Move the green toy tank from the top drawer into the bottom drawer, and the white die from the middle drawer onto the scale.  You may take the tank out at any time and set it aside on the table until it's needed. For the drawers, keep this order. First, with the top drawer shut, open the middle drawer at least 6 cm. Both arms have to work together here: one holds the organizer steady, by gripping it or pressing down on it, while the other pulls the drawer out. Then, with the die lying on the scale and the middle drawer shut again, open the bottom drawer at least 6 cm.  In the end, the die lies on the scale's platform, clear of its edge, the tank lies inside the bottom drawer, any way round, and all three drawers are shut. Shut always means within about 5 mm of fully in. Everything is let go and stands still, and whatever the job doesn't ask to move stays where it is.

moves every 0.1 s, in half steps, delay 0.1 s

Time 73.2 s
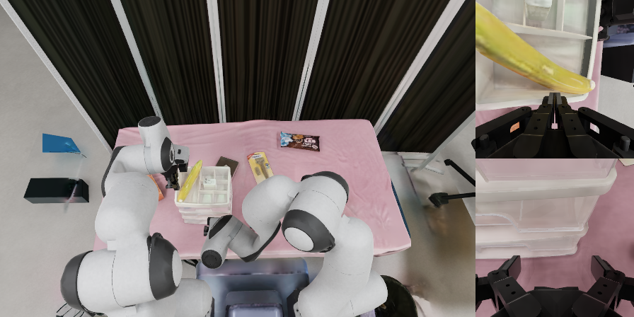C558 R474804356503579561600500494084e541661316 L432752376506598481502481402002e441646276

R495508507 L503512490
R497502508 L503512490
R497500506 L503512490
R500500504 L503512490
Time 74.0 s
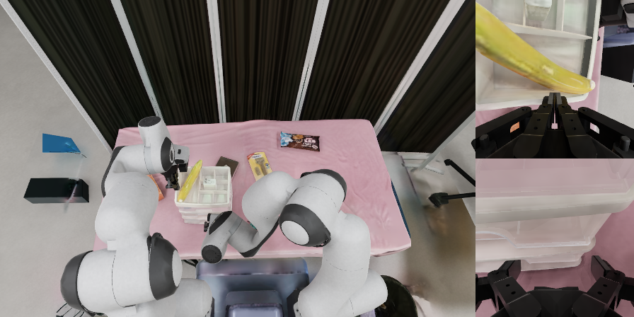C558 R474806361504579561600501493084e541663319 L432752376506598481502481402002e441646276

L503512490
R498496500 L503512490
R498496500 L503512490
R498496500 L503512490
R498496498 L503512490
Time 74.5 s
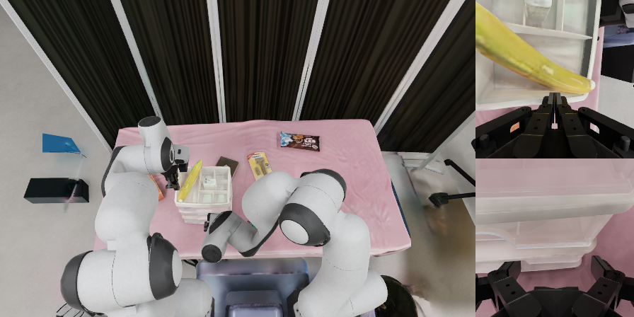C558 R474806361504579561600501493084e541663320 L432752376506598481502481402002e441646276

R498496498 L503512490
R500496498 L503512490
R500496498 L503512490
R502496498 L503512490
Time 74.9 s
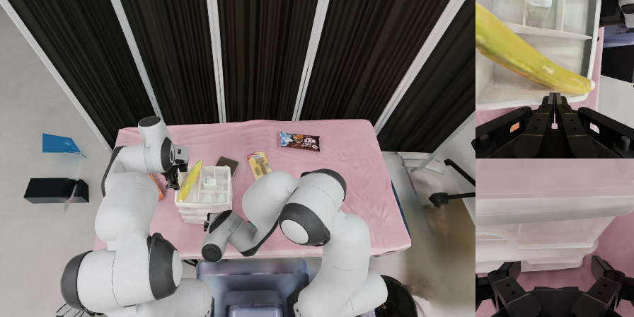C558 R474806361503579561600501494084e541663320 L432752376506598481502481402002e441646276

R502496498 L503512490
R502496498 L503512490
R502496498 L503512490
R502496498 L503512490
R502496498 L503512490
R502496498 L503512490
R502496498 L503512490
R502496498 L503512490
R502496498 L503512490
R502496498 L503512490
R503496494 L503512490
R503496492 L503512490
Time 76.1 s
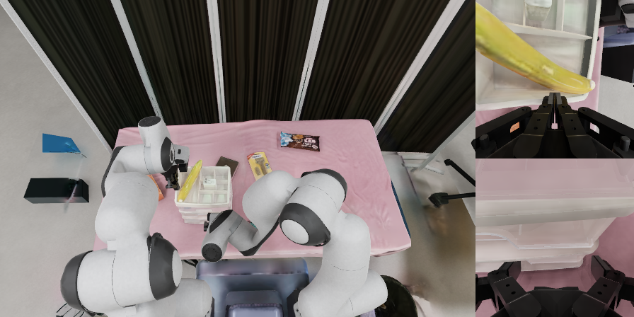C558 R474806361503580561600501494084e541663319 L432752376506598481502481402002e441646276

R503496492 L503512490
R503498494 L503512490
R505500495 L503512490
R504502496 L503512490
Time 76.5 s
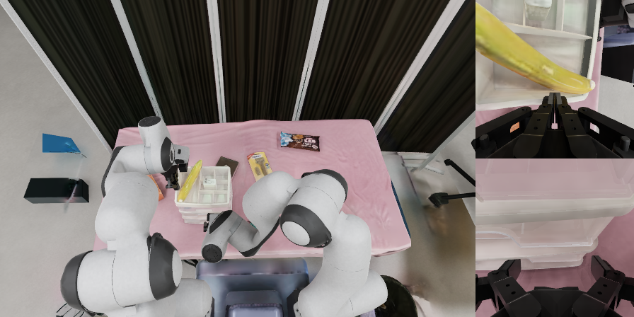C558 R473805360502579561600501495084e541663319 L432752376506598481502481402002e441646276

R504502496 L503512490
R504504496 L503512490
R504504496498502500469 L503512490
R504504496498502498469 L503512490
R504504498500502498473 L503512490
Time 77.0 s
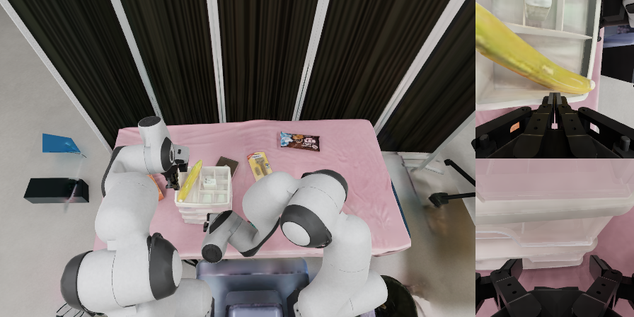C558 R473805360502579561600501494071e541662318 L432752376506598481502481402002e441646276

R504504498500502498483 L503512490
R504506498500500498490 L503512490
R504506500500500498490 L503512490
R504506500500500498490 L503512490
R504506500 L503512490
R504506500 L503512490
R504506500 L503512490
R504506500 L503512490
R504506500 L503512490
R504506500 L503512490
R504506500 L503512490
R504506500 L503512490
R504506500 L503512490
R504506500 L503512490
R504506500 L503512490
R504506500 L503512490
R502504484 L503512490
R502504468 L503512490
R501502442494500499490 L503512490
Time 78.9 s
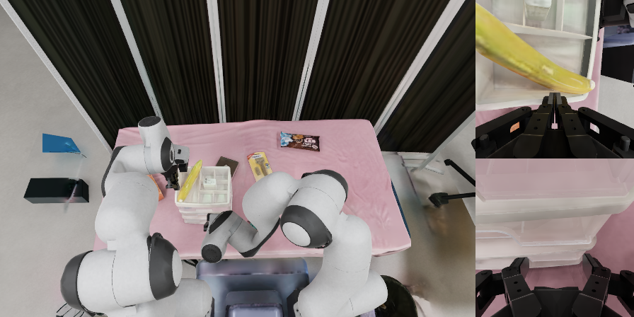C558 R473805359503579561600501494064e541662318 L432752376506598481502481402002e441646276

R499500419488500499490 L503512490
R499500403480500500490 L503512490
R500500397474500501490 L503512490
R500500397470498502490 L503512492
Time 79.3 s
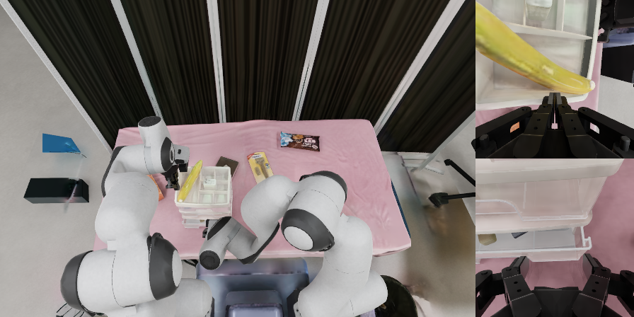C558 R473805349504582556600500492065e541661315 L433752376506598481502481402002e441646276

R502498398466498502490 L501512492
R501498407467498504490 L501512492
R502498418469498504490 L501512492
R503498436477498503490 L501512492
